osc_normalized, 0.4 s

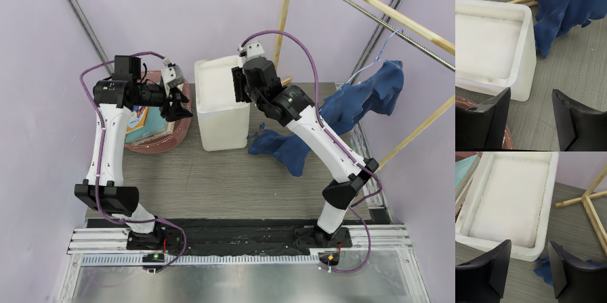R 391 -27 379, 88 25 -40, 28 -96 2, 48. L 326 151 364, 27 -87 -42, -96 -27 -6, 47. Camera -171 22 956, 49 1 -87, -1 -100 -2

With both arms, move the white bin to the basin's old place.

[0.005, -0.001, 0.003, -0.007, 0.005, -0.004, -0.08, 0.004, 0.002, 0.001, 0.000, -0.006, 0.000, -0.08]
